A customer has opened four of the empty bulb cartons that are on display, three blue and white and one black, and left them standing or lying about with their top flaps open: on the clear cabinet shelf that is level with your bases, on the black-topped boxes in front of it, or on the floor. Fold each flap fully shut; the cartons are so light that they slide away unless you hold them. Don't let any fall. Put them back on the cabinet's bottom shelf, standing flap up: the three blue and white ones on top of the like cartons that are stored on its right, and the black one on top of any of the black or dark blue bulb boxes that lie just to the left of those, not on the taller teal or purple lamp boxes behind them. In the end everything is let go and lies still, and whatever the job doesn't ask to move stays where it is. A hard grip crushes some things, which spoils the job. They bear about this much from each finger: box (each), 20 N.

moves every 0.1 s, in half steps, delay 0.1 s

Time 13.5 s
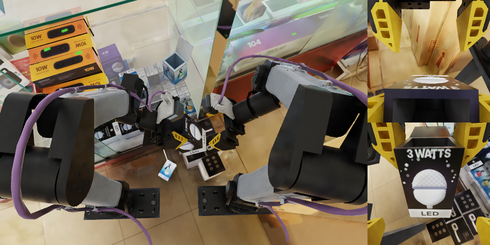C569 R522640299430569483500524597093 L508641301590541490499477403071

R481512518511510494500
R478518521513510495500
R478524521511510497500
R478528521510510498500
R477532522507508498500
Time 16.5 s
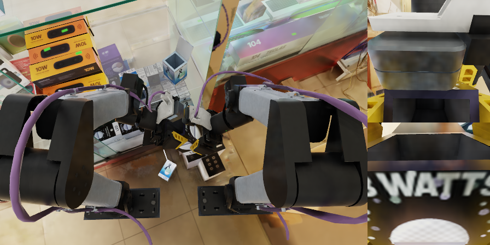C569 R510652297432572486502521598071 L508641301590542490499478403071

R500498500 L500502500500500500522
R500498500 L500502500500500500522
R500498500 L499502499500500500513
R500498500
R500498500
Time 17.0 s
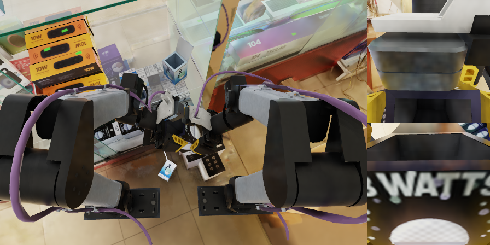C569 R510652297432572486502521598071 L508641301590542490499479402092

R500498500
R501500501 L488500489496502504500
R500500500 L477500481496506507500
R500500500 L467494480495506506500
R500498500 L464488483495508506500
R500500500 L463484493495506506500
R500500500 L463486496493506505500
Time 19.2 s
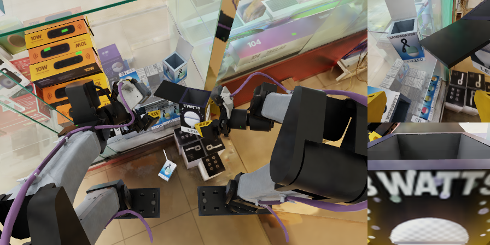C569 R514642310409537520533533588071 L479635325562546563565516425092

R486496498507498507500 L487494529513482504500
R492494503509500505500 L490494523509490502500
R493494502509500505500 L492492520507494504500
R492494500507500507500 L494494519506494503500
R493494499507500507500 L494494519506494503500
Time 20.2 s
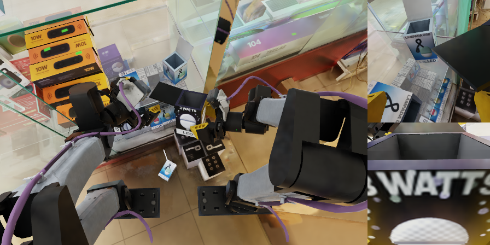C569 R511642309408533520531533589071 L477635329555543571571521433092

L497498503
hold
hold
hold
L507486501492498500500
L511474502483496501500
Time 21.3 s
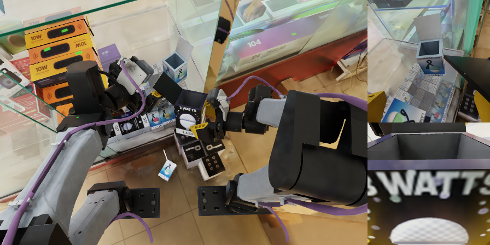C569 R511642309408532520531532589071 L480623334552545573572522435092

L557426500500486500500
L563454487503488500500
L560474482504490498500
L552490479506492497500
L544502478508494497500
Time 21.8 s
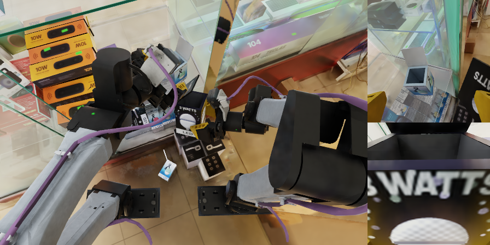C569 R511642309408532520531532589071 L497611332553544573571524434092

L530522476508496497500
L516532477508498497500
L503532481504496498500
L499530483501498501500
R500494503 L499528483
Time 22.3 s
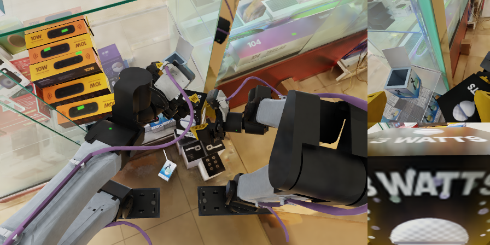C569 R511643308408534520532533589071 L503616328554541573571524434092

R499494501 L497528486496500504500
R497492503 L497528486493502505500
R497492503 L497528486492502506500
R494530519508500494500 L489520476486506509500
R490568534512498484500 L483512468481512512500
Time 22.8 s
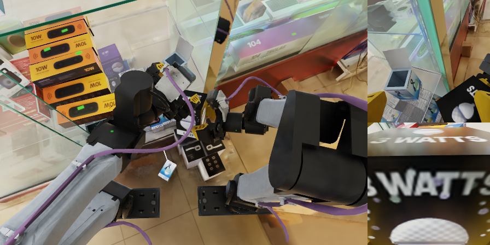C569 R511643308408535520532532589071 L504616327554540574572525435092

R477598534513496480500 L461484472483504509500
R474614531510498477500 L444442484493496502500
R471616525512500473500 L409394498510476493500
R471612528513502471500 L383376503518462487500
R469608534516504471500 L390392502521462489500
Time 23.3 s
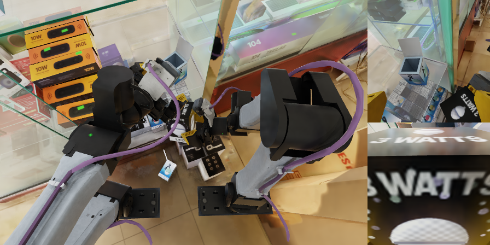C569 R504659308408538512525531592071 L491610326546543578578523441092

R465604538516506471500 L412410498519470491500
R458600554520510475500 L457446496511488494500
R452594570524514476500 L484464494505498494500
R440598583526520481500 L500472494504502496500
R428596596529524483500 L504470493504504496500
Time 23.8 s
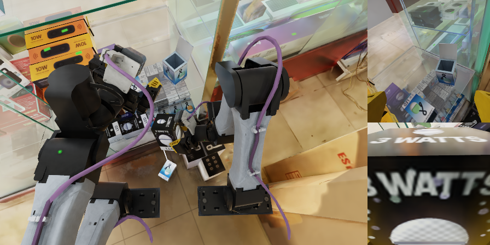C569 R494677306412547505522531593071 L477600327532535588587525459092

R417608605529530489500 L501474496506502497500
R410614610528536496500 L501480499507500498500
R406616626530544503500 L500482500506500500500
R404610634531548507500 L500482500506500500500
R405584654535554513500 L497482500506498500500
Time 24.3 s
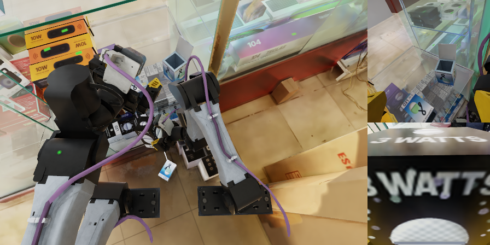C569 R472706316415551511526524594071 L477600327532535588587524458092

R408564665537558515500 L497482500506498500500
R418542672537566515500 L497482500506498500500
R426532672536572514500 L497482500506498500500
R440526657536578511500 L496484502
R452530644533586509500 L496486502
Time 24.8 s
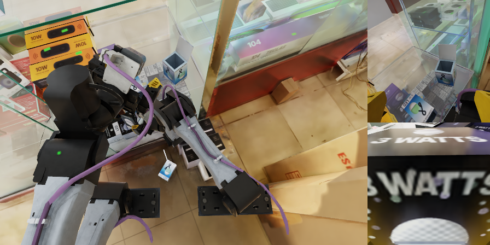C569 R448721341415539537543510589071 L477599326532534588587525458092

R463532608528586504500 L497488503
R471532582524584503500 L499488501
R472504548520562508500 L499490501
R474478525518540513500 L499496501
R502478521513530512500
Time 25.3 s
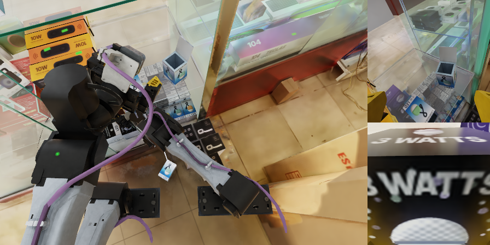C569 R428724353427528562565500576071 L477598326532533589588525459092

R521478530513530512500
R534482534512530511500
R538486532512530511500
R537484531512528511500
R537484531510528512500
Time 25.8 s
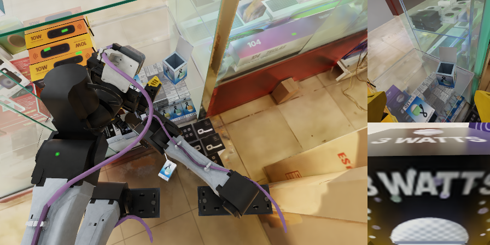C569 R425724352427527563565499576071 L477598326532533589588525459092

R532480530512526511500
R528478529512524511500
R522478526510520509500
R515476522509516508500
R506476517507510507500
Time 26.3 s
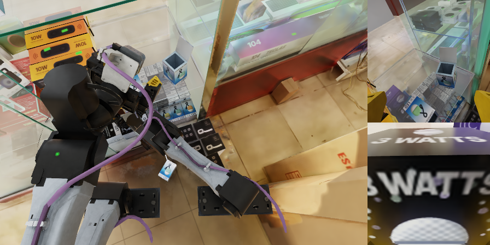C569 R429724354432524570572500570071 L477597326532533589588525459092

R500478511506506505500
R497484506
R494488503
R496492502
R496494502
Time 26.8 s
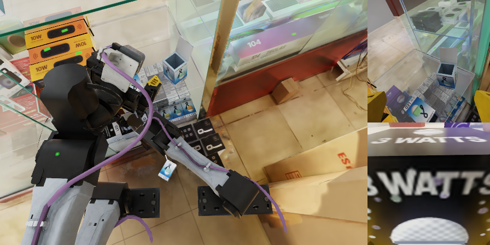C569 R430722356435520573575499567071 L477597327532532589588525459092

R494494500
R494496500
R494496500
R496496502
R496496502
R496496502
R496496502
R496496502
R494496500
R494506500499498499500
R496518502496498496500
R499528501494498495500
R504546496494498492500
R511562488491498489500
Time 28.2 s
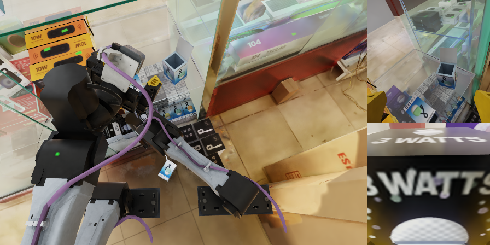C569 R427718358434516574575500567071 L477597327532532589588525459092

R519574482490498488500
R523580478488498486500
R523572478490498488500
R520562481491498489517
R518552484493498490517
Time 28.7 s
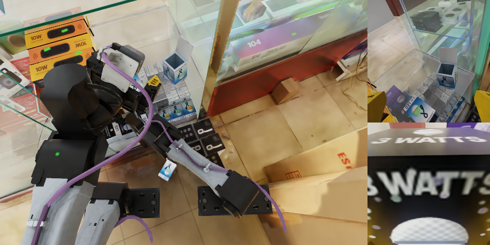C569 R427721358434516573574500567074 L477597327532532589588525459092

R518550484491498489510
R522560479490498488500
R523562478490498488500
R525562479490500488500
R522526482495500493500 L478532515484478494500
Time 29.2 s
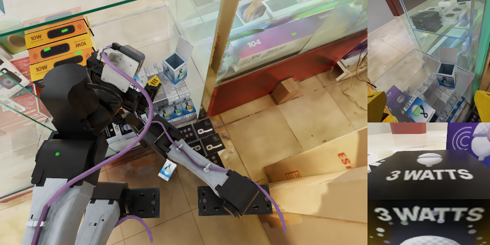C569 R427722358434516573574500567087 L477597327532532589588525459092

R512480490503500503500 L457560532468458490500
R512458487507502507500 L449580538458446486495
R503426494513502515500 L449590538453442484495
R493402502516504518500 L454580529455442483494
R493396505516504521500 L457570526460442485494
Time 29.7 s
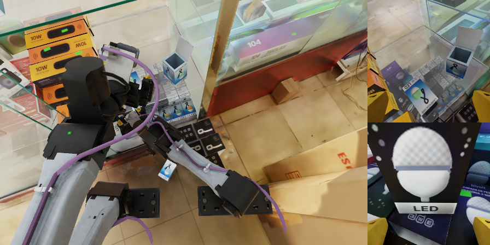C569 R435732350435526572574499567087 L470612332513550585597513478088

R498408490511510518500 L463560523463444485494
R505424474505514515500 L466562523461444486494
R503438443495516509500 L470566515458442486494
R498444422487516505500 L472568510454442488500
R502438423480510501500 L475562504453442489500
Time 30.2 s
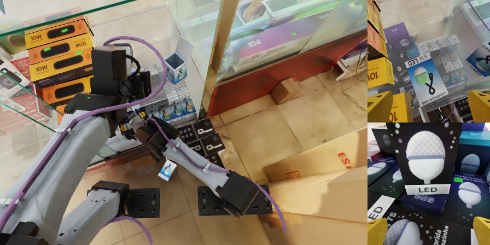C569 R442730340438531572576500565087 L463628338492571570600502509077

R509430437479506499500 L474554498451442491500
R535422467475500501500 L475540501454446493500
R553422484472492501500 L475528504456450495500
R582418499472488501500 L481514509467464497500
R601414514475488501500 L484506512476478500500
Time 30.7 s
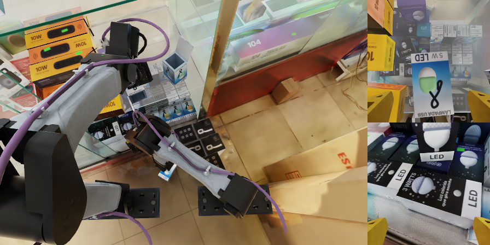C569 R453725325442553562575506566087 L460637344480586547592499539077

R611412510478490504500 L486506495482488502500
R612412502480492504500 L485506486486492503500
R610410481479496502500 L485506481486494503500
R611408468476500500500 L487506482487496505500
R590396464477508498500 L492498482489498503500
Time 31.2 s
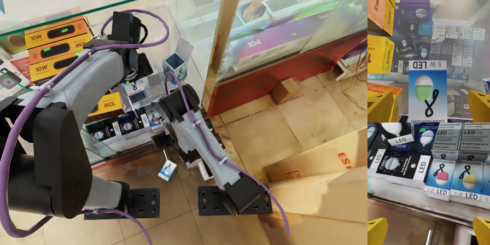C569 R483714324447568551579519558087 L460637346479588543589499545077

R578394460477514498500 L499488483493500499500
R555400461481518494500 L499488486493500499500
R542414460483518489500 L500488489
R533426467483520489500 L500486492
R530434473482522487500 L500488492
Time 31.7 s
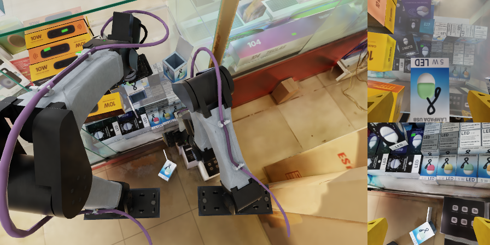C569 R496693318453574548585524547087 L460637345479588542589500545077

R516434485484522488500 L500488492
R504434496487520488500 L500492492
R501432496488520489500 L500494492
R503432497488522489500 L500496494
R495420506494520492500 L500496497
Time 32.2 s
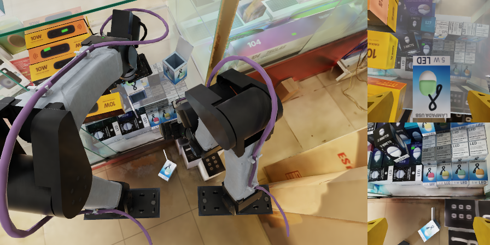C569 R495676320458575551589524538087 L460636344479589539589501545077

R488410513498518493500 L501494501
R484422515503512497500 L503494503
R482438516506508500500 L503496503
R495470506503506497500 L503498503
R500482500501506496500
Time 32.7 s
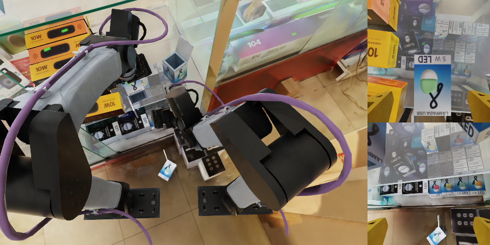C569 R490661324460573555591525534087 L460636344479590539589501545077

R501480501503506497500
R500478506504504498500
R498474509506504500500
R496472510507504501500
R496476510507504501500
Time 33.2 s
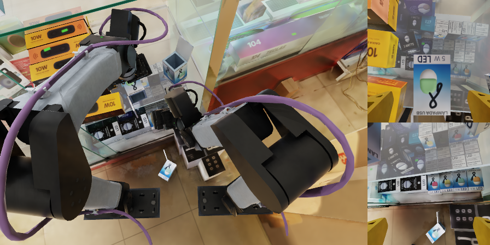C569 R491662323462575553592524533087 L460636344480590539589501545077

R497488506
hold
hold
hold
hold
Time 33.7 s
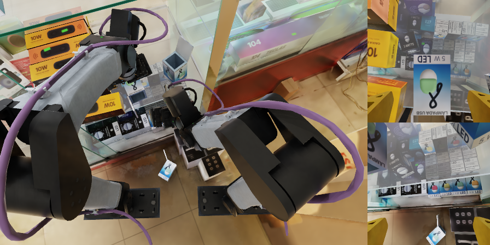C569 R490659324462574556592523532087 L460636344480590539589501545077

hold
L499512516506504503500
L498524528510508504500
L499540537511508502500
L499562534506510500500
L495582526497508500500
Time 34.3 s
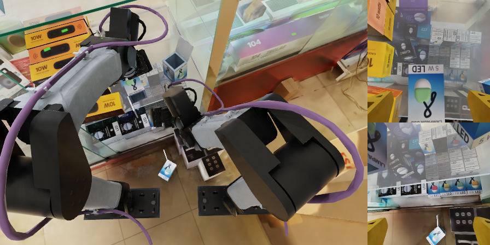C569 R490659324462573556592523532087 L460635348480587546590497544077

L494592521493508499500
L492586514492506500500
L490580507492504500500
L489564500490500505495
L484552494489496506495
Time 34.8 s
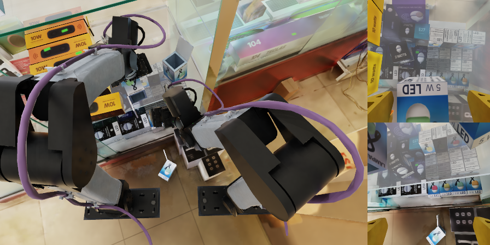C569 R490659324462573556592523532087 L459644353482587546590496543077

L487542491489498506495
L487534491492498506495
L488530492493498505495
L488530492493498505495
L490530491493498505495
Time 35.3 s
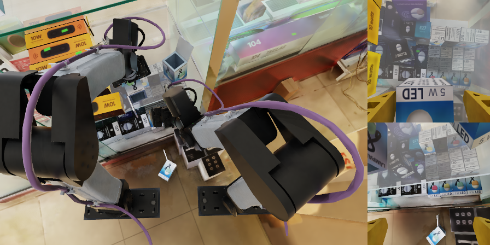C569 R490659324462573556592523532087 L458647353482588544590497543068

L491530492493498505495
L491528492493498505495
L491522492495498506495
L493512493497498506495
L494506495499500504495
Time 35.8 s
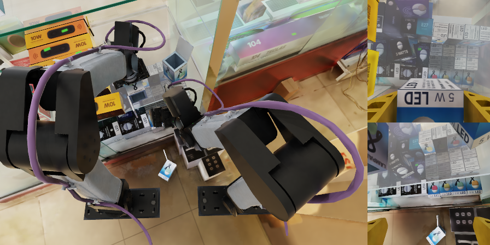C569 R490659324462573556592523532087 L457650352480589541590499544058

L497504497499500501495
L498502496499500501495
L500502497499500501495
L500502497499500501495
L498474490497498503507
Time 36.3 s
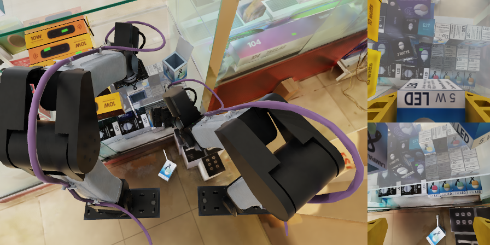C569 R490659324462573556592523532087 L457650352479589542590500544056

L496444483499494504500
R523498475502512504500 L501422482503492506500
R545498451503528508500 L506402484509490505500
R543502418502534507500 L525402479517490505500
R533504402500536506500 L540414469521492503500
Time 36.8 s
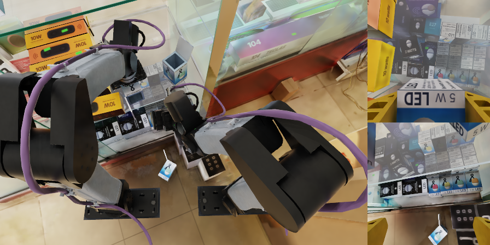C569 R492658319463572558593525528087 L456646349475588540588504547056

R487480428505532510500 L545436468517498502500
R461464453506532514500 L541460467510500498500
R450460489506532511500 L526482483503500497500
R443454518506532508500 L517496494500502494500
R462452538506528508500 L510494495
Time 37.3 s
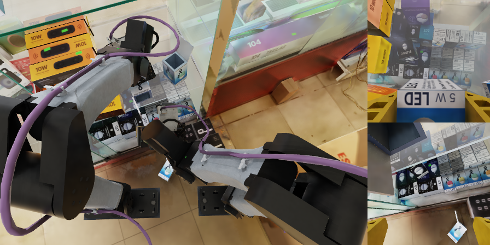C569 R481652307460566564592533523087 L463638347474584547589502546056

R487460537506522505500 L510492495
R515486522501516499500 L510492495
R525504512498512493500 L508492497
R524508506500510492500 L508492497
R523508508500510492500 L510490498
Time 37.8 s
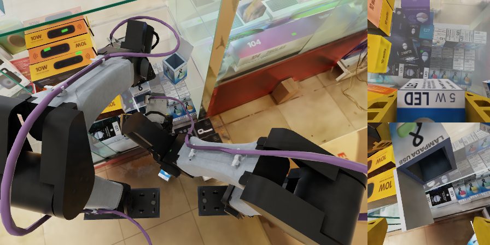C569 R472643312460559570589541517087 L463639346474584547589502546056

R523506508500508492500 L510490498
R523508508500508492500 L508490497
R519506506500506494500 L508492497
R514502505501506496500 L507490498
R509502502 L504490498
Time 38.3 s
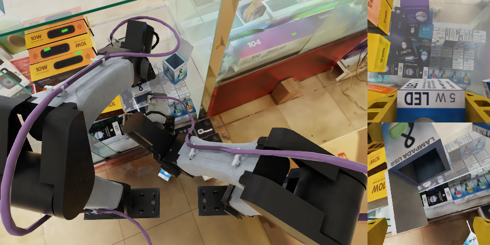C569 R474644312463560571591539514087 L463639346475585546589502546056

R504500501 L504490498
L504492501
L503496503
hold
hold
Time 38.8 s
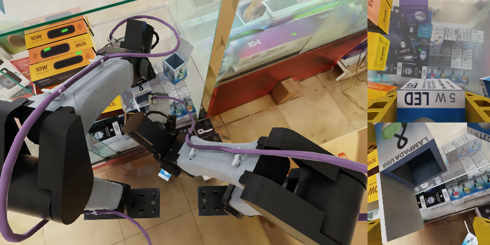C569 R475644313465561571592538513087 L464638346476585547589500545056

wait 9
R507492501500490506500
R517484502500480511500
R537486515502480510500
R549496521502480504500
R533504535503484500500
R516504545501488499500
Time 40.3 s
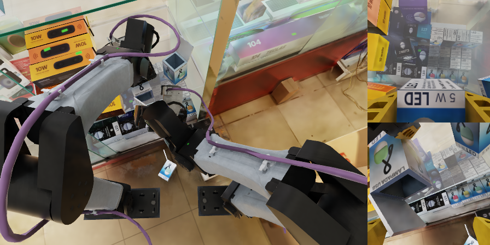C569 R482640317461558571589543513087 L464638346476585547589500545056

R495502547501490499500
R481500550501490499500
R472490545504492501500
R475488536506492503500
R478490524506492503500
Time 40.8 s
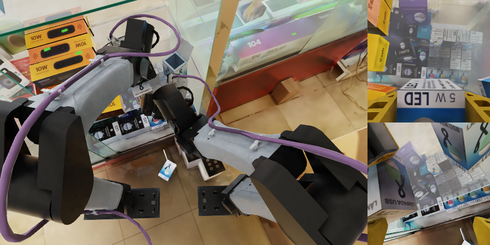C569 R486642326463561571590541511087 L464637346476585548589500546056

R481488521506492503500 L498506496
R481486518507492504500 L500506494
R481486518507494504500 L498506493
R498490490504498501500 L498506493
R517496464500502497500 L500506494
R520488448508490491500 L500506494
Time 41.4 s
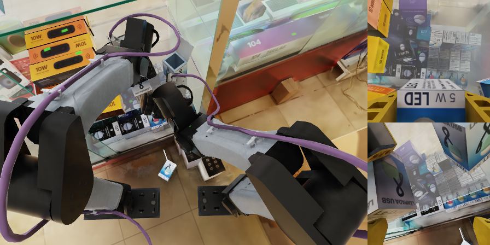C569 R486642326463561570591541512087 L464637347476584549589499546056

R526486434512480484500 L500506494
R520484448529458472500
R516476465544440461500
R518472481556430454500
R517462494566426452500
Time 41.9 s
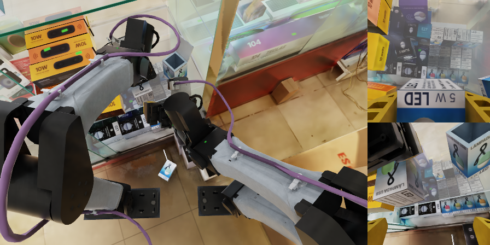C569 R490634320456552573590530533087 L464637346476585547589500545056

R515458492573424450500
R511460485576424450500
R508460477577424451500
R506462473577424451500
R504464469579426453500
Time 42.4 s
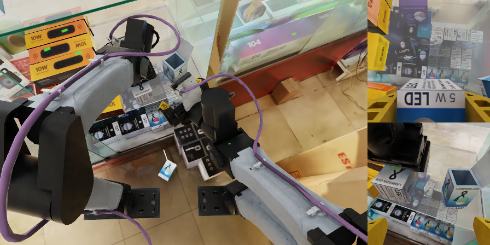C569 R498626323443537573574485565087 L464637346476585547589500545056

R503466462579426453500
R501470460579428453500 L542496495504510463500
R501468463580428454500 L585490491508518426500
R504474460577430457500 L608474477513524403500
R505478459575430460500 L611446471518524394500
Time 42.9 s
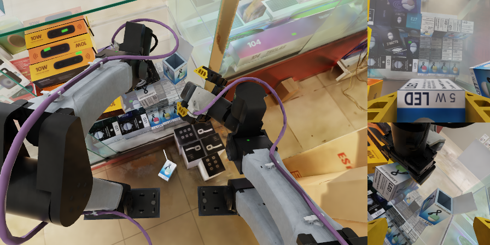C569 R505620323430526567544442569087 L468640344487588545590491542056

R507472457581432463500 L608426474522524393500
R507472457581434465500 L607420476524526394500
R508480459574442473500 L598426485520528396500
R511484464567448477500 L593428490516528397500
R510492474545462487500 L582416502517530399500
